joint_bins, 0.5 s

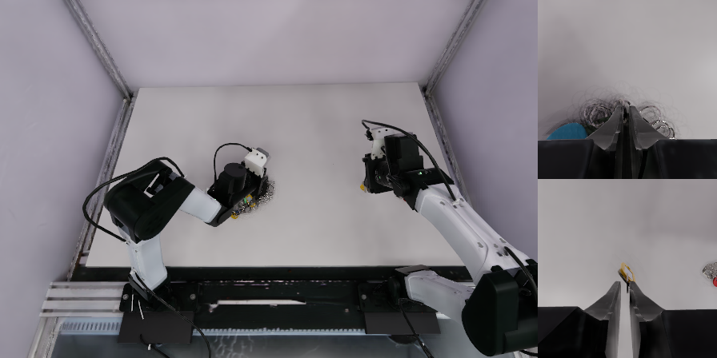R joints 10 66 43 -28 -2 -1, 286 -254 129, 62 14 -77, 21 -98 0, 3. L joints -38 111 35 52 -1 0, 356 39 36, 75 -55 -38, -59 -80 0, 2. Camera -115 -1 853, 49 3 -87, 0 -100 -3

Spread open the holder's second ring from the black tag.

128 128 128 128 128 128 0 132 113 128 113 140 133 0
